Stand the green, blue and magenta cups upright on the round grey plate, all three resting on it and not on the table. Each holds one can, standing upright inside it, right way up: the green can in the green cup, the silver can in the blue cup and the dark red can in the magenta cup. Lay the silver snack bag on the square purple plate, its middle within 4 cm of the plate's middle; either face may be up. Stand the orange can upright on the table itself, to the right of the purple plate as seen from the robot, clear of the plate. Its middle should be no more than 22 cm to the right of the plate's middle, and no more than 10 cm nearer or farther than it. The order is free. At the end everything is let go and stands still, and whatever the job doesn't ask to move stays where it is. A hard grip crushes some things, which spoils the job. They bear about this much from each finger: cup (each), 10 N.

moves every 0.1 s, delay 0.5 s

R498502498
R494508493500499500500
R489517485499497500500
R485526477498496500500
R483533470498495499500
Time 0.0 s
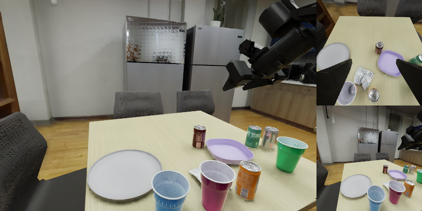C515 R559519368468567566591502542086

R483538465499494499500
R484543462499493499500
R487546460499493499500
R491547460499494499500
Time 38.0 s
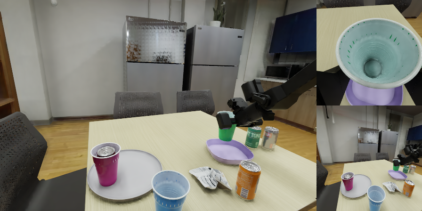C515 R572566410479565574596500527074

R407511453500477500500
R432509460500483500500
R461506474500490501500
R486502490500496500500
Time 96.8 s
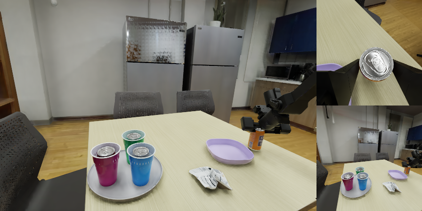C515 R621578420513571570598500482054

hold
hold
hold
R500490499
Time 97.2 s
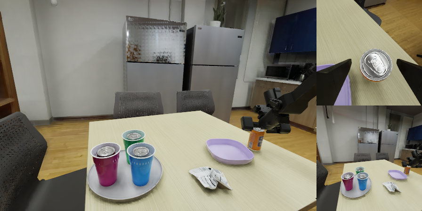C515 R621577420513570570598500482087

R499480499
R489465496500497500500
R478456492500495500500
R483471494500496500500
R494490498
hold
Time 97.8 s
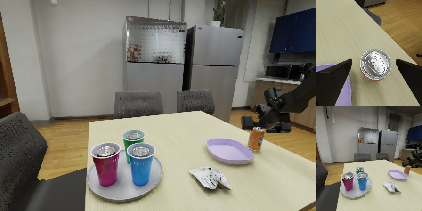C515 R621575420513570570598500482085

hold
hold
hold
R494502499499500501500
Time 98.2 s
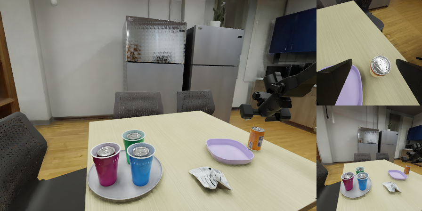C515 R616562418510570570599500486085

R478508494495498501500
R458515485490495500500
R440521475485493499500
R428524463481491498500
R423524450479489495500
R424523438478487492500
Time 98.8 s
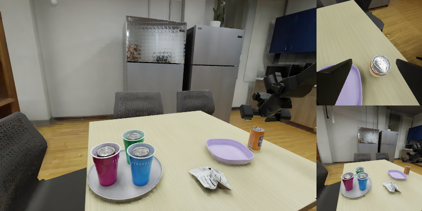C515 R613563417509572569599500487085

R431518430478486489500
R442513425480486486500
R456508425483486483500
R468503429486486482500
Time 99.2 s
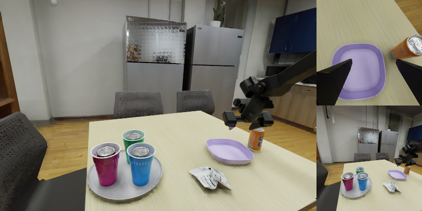C515 R585572403504587550600495500085

R479498437489487483500
R487496449492488485500
R494495463495491488500
R498497478498495493500
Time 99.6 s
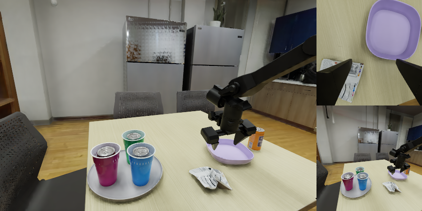C515 R561577374514596526595480524085

R500498492499498497500
hold
hold
hold
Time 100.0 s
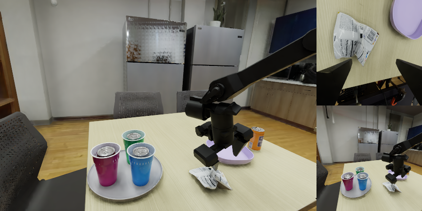C515 R555576352530594518583465542085

hold
hold
hold
hold
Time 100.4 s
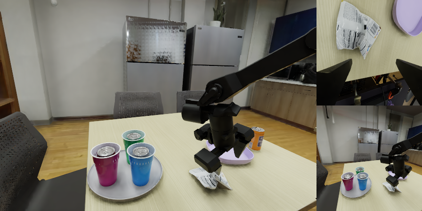C515 R555575350532593518582463544085

R500506500500500500475
R500512500500500500475
R500516499500500500487
R501511500500500500508
R501511500
R501512500
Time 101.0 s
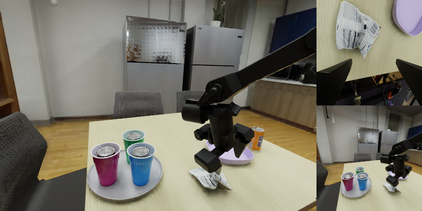C515 R555575350533593518582463544073

R500513499
R500511500
R501511500
R501510500
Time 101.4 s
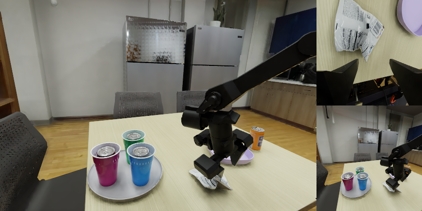C515 R556580350533593518582463544059

R501509499
R500508500
R500507500
R500506500
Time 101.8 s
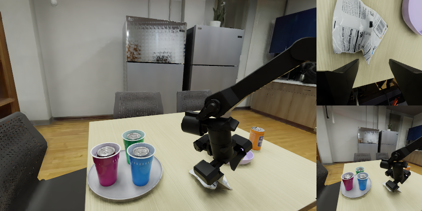C515 R556585350532593518582463544058

R501505499
R501505499
R501505499
R500505500
